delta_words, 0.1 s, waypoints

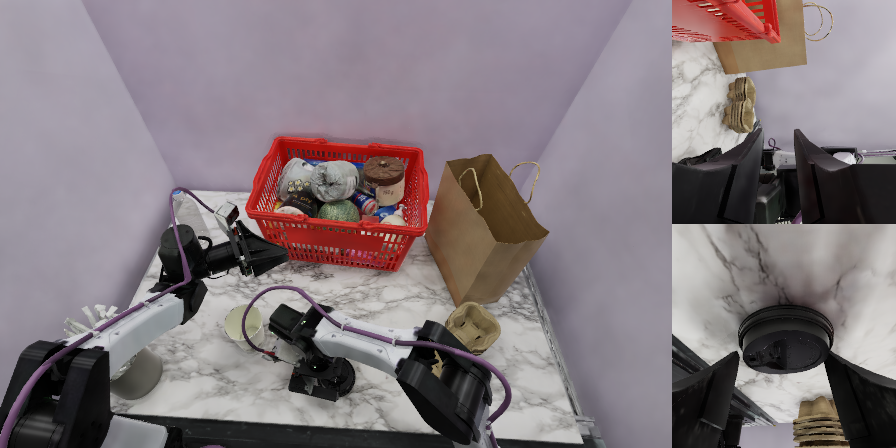R 4 810 225, 2 100 -1, 21 1 98, 86. L -113 570 401, 90 2 43, 8 -99 -14, 30. Camera 833, 0 76 65, 100 -1 0

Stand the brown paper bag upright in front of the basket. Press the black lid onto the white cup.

R left 4 up 2 away 3 tipleft 1 open 1 L tipaway 0 open 1
